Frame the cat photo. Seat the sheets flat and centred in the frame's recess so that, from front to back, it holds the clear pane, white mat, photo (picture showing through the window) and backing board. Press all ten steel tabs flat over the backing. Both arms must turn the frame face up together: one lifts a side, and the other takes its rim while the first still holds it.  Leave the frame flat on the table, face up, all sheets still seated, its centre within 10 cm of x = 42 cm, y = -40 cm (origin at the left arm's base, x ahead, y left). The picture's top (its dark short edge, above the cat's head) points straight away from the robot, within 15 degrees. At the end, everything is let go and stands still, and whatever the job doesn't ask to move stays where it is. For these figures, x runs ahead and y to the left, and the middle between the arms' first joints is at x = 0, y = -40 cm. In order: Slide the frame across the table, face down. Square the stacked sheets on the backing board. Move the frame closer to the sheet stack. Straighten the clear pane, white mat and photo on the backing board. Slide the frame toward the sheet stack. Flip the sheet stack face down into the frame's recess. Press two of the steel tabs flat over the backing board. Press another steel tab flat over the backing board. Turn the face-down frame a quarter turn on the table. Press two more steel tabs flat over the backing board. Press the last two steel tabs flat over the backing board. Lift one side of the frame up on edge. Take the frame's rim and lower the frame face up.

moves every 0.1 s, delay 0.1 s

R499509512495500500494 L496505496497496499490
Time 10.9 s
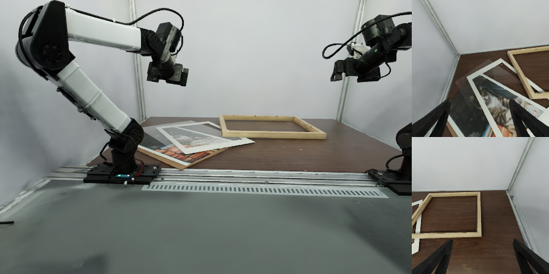C518 R630513464500549587600505498095 L466515468499547589599513495095

R498519523491500500494 L493510492493493498490
R497526534487499500500 L489515488491490497494
R496516531491499500500 L489511490492490498500
R495506532494499501494 L489507489493488497490
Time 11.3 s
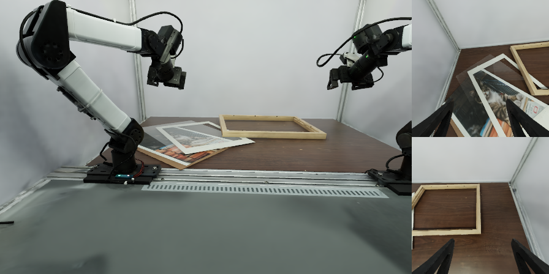C518 R629526470501563577600502497090 L464520466494554584599512499085

R494498533497498502494 L488505489493487497490
R495501540494499502500 L487505488493486496494
R497504533495499501500 L488502491495488497500
R496509531493498501493 L487503490495487497490
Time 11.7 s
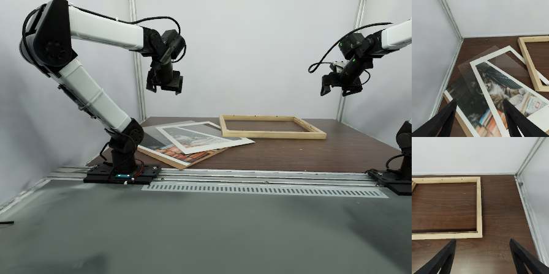C518 R628531480500570571600503497085 L461525462488562577599510507076

R495509531492498501493 L487503489494486497490
R495511539491498500500 L486504488493485497494
R497509531492498500500 L488502490495488497500
R497513528491498500494 L488503489494488498490
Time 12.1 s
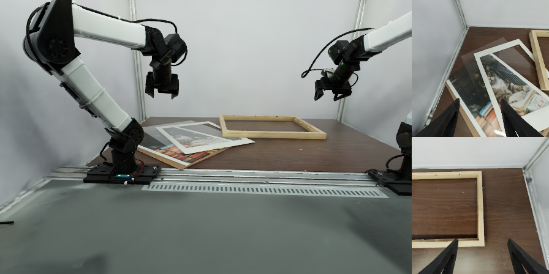C518 R626538490499577563600503498078 L458529459482569570598508517067

R498513528490498500494 L487504489494487497490
R497514537489499500500 L486506488492486497493
R498513529490499500500 L489504490494488497500
R498517525489499499493 L488505489493488497490
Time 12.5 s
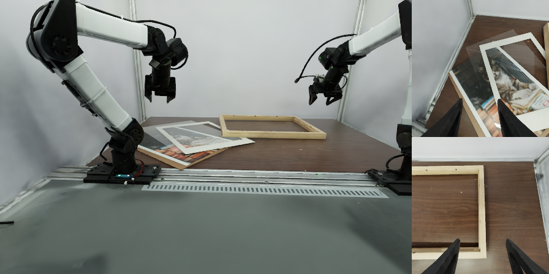C518 R625544500499584555600503498073 L455532455477574563596509526057

R498517524488498499493 L488506488492487496490
R497517533487498500500 L486508487491486496494
R499515526489498500500 L489505489493488497500
R500522519487499500500 L488507487491487496490
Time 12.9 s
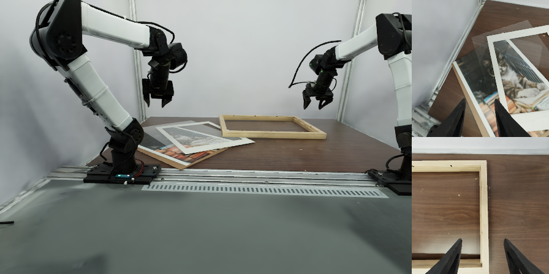C518 R623551510498589546600503498066 L452536452472580553593509535048

R500525515487499499500 L487510485490485496490
R499520517489498499500 L487510486490486496494
R500527510492498499500 L486513482488484496490
R502532499494499499500 L484516479486483495491
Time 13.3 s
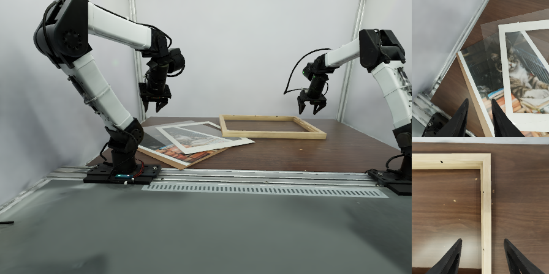C518 R623560516498593536600502499066 L449540448469585542589509545036

R503520496497499500500 L481521476483480495484
R502512498 L480524473481479495490
R502505502 L481527470480480495484
R502501504 L481529468479480495490
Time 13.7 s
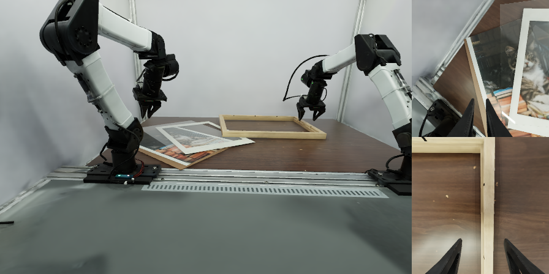C518 R623564514498594534600502499066 L443546443468592523579512561017

R501502502 L482530468479480495489
R502502501 L484530469479480495494
R501502501 L489532474483486496492
R501502500 L493531479488491497500
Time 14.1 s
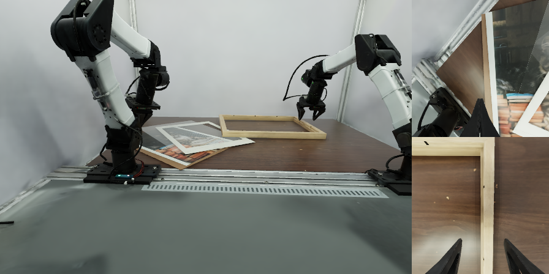C518 R623564515498594534600502499066 L438556436471596500566520572000

R501502500 L497527486494495498500
R500502500 L498522493497497499500
L499519497
L499516498
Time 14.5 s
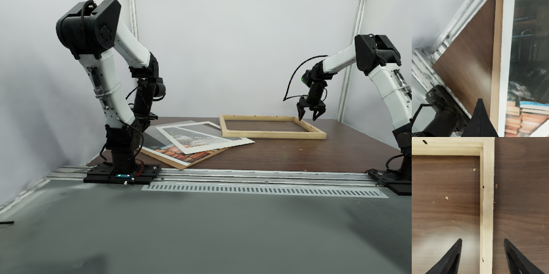C518 R623565515498594534600502500066 L437563433473596495565522573000

L498514498
L498512497
L498511496
L498511495
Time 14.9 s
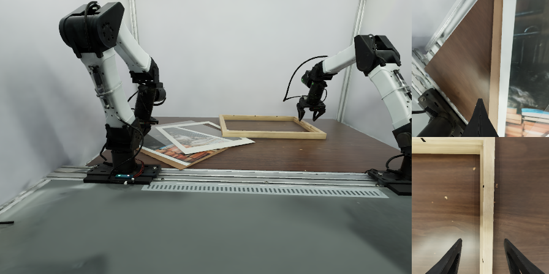C518 R623565515498594534600502500066 L437567434473596496565521573000

L498511495
L498508495
L498505495
L498502495
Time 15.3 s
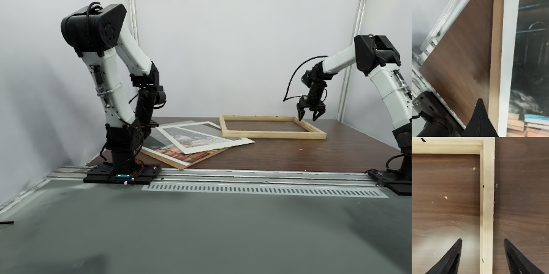C518 R623565515498594534600502500066 L437569434473596496565521573000

L497502494
L497502494497499501500
L498501494
L499500496
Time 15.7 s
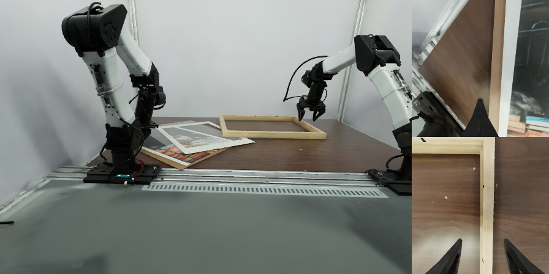C518 R623565515498594534600502500066 L437570433473596495564522573000

L499499497
L499499497
L499499498
hold
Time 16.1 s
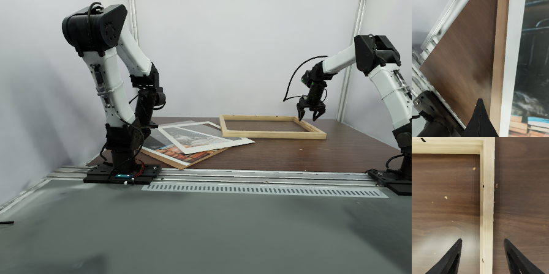C518 R623565515498594534600502500066 L437570433473596494564523573000

hold
hold
hold
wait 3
R500507499500500500486 L495503504
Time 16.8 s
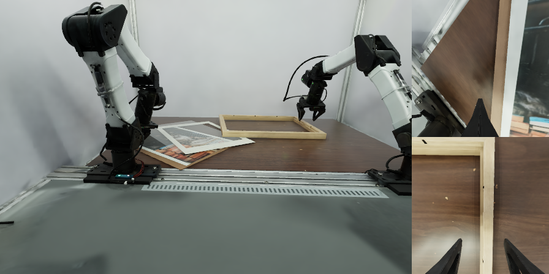C518 R623565515498594534600502500066 L437570432473596493564523573000

R500513499500501500486 L491506507
R500517500500501500491 L489508510
R500521499 L490508511
R501523498 L492507511502504500500
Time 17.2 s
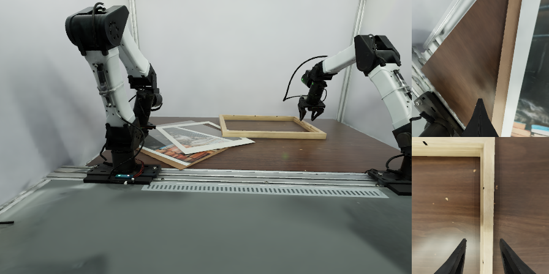C518 R623565516498594535600502500053 L434571433473596491561524576000

R501523497 L493506510502504500500
R501522498498501500495 L496507507502504500500
R501521498499501500495 L497508506501504501500
R501521498499501500493 L499509504501504501500
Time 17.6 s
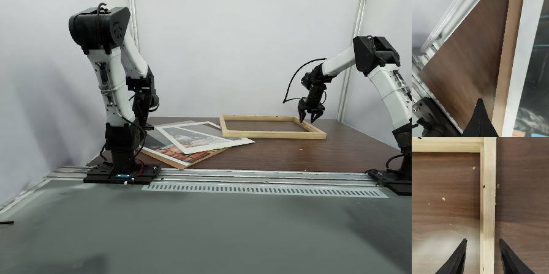C518 R623568516498594534600502500049 L433573434474596492561523575000

R501520497 L499509505501503501500
R501518497499501500465 L499507505502503501500
R501516497499501500467 L499504505502503501500
R500515497498500500479 L499502505502503501500
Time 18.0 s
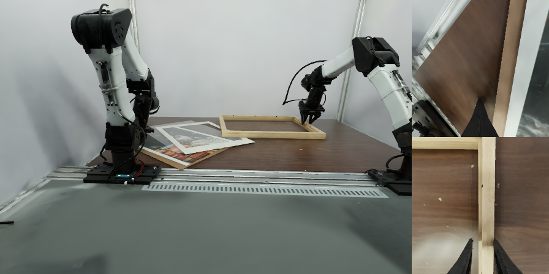C518 R624570516499594535600501499017 L433575434474596491561524575000

R500515496498500500495 L499502504502503501500
R499515496498500500495 L499502504502503501500
R500515496498500500495 L499502504502503501500
R500515496498500500505 L499501503502503501500
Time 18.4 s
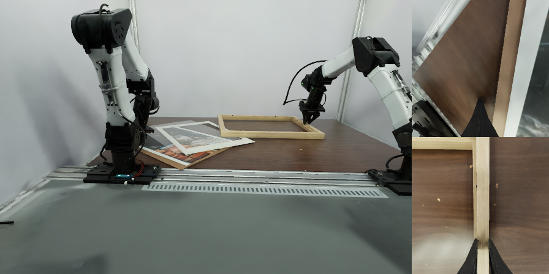C518 R624570516499594535600501499018 L433575434474596491562524575000

R500514496 L499502503
R500515496 L499502503
R500515496 L498501503
R500515496 L498501503
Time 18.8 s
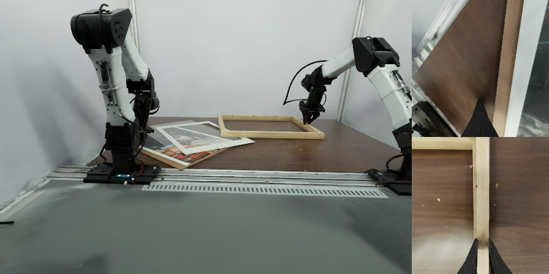C518 R624570516499594535600501499018 L433575434474596492563524574000

R500515496 L498501503
R500515496 L499502503
R500515496 L499502503
R500515496 L499501503
R500515496 L498501503
R500515496 L498501503
R500515496 L498501503
R500515496 L499501503
R500515496 L499501503
R500515496 L499501503
R500515496 L498503503
R500515496 L498505503
R500515496 L498505503
R500515496 L499505503
R500515496 L499505503
R500515496 L499505503
R500514496 L498505503
R500515496 L498505503
R500515496 L498505503
R500515496 L499505503
R500515496 L499505503
R500514496 L499505503
R500515496 L498505503
R500515496 L498505503
R500515496 L499505503
R500515496498500500525 L499505503
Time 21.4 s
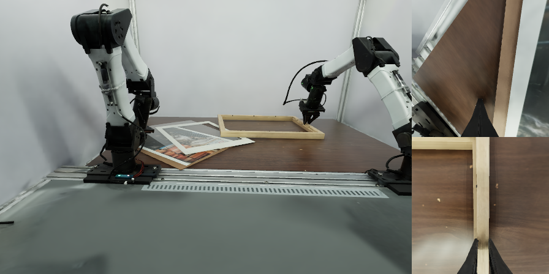C518 R624570516499594535600501499018 L433575434474596492563524574000

R500515496498500500525 L499505503
R500513496498500500518 L498505503
R500504499 L498505503
R499495502 L498505503
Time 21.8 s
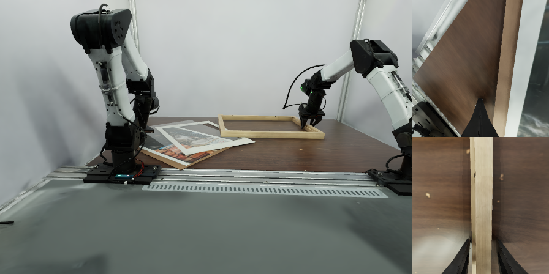C518 R624575515499595532600502499041 L433575434474596492563524574000

R500494502 L499505503
R500496501 L499505503
R500499501 L499505503
L498505503
L498505503
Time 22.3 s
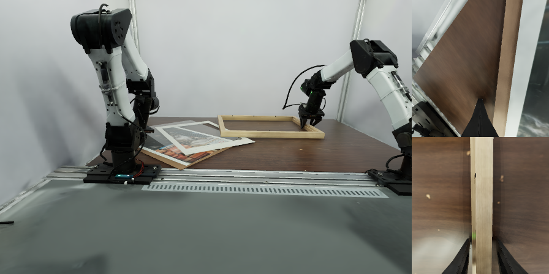C518 R624575515499594533600502499041 L433575434474596492563524574000

R500499500500500500471 L498505503
R500499499500500500471 L499505503
R500499499500500500481 L499505503
R501499499500501499488 L499505503
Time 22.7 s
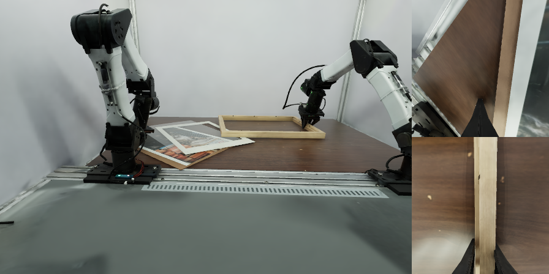C518 R624575515498594534600502499026 L433575434474596492563524574000

R501499499500501499487 L499505503
R501499499500501499487 L498505503
L498505503
L498505503
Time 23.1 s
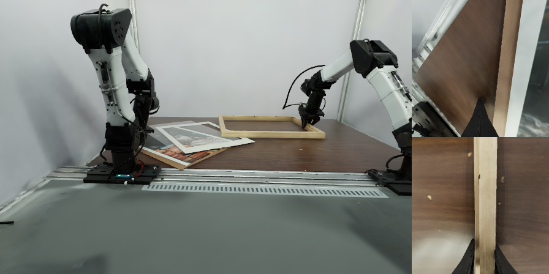C518 R624575515498594534600503499026 L433575434474596492563524574000

L499505503
L499505503
L499505503
L499505503
L498505503
L498505503
L498505503
L499505503
L499505503
L499505503
L498505503
R498492502501500502490 L498505503
R495484505503500505490 L498505503
R494477506504500506490 L499505503
R493471507504500507490 L499505503
R493471507504500507490 L499505503
